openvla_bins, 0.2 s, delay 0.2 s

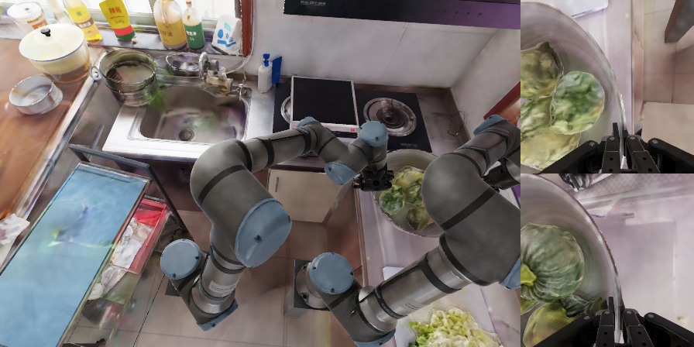R 721 72 998, -36 45 82, 93 26 27, 8. L 404 47 1006, 32 51 80, -94 9 32, 6. Camera 1055, 2 -51 -86

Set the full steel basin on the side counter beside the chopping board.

133 136 128 128 128 128 0 133 136 128 128 128 128 0
